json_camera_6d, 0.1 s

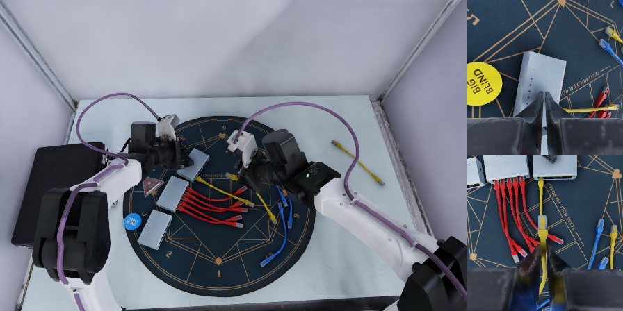R 21 61 747, -69 0 72, 49 -74 46, 6. L -139 16 887, 55 -15 82, 83 0 -56, 0. Camera 837, 2 -47 -88
{"right": {"position": [0.021, 0.061, 0.747], "rotation": [-0.532, -0.673, -0.514, 0.488, -0.740, 0.463], "gripper": 0.006}, "left": {"position": [-0.139, 0.016, 0.887], "rotation": [-0.082, -0.989, -0.124, 0.831, 0.000, -0.556], "gripper": 0.000}}

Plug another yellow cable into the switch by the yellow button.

{"right": {"position": [-0.005, 0.047, 0.756], "rotation": [-0.492, -0.649, -0.581, 0.495, -0.757, 0.426], "gripper": 0.000}, "left": {"position": [-0.145, 0.043, 0.899], "rotation": [-0.071, -0.997, -0.028, 0.851, -0.046, -0.523], "gripper": 0.000}}
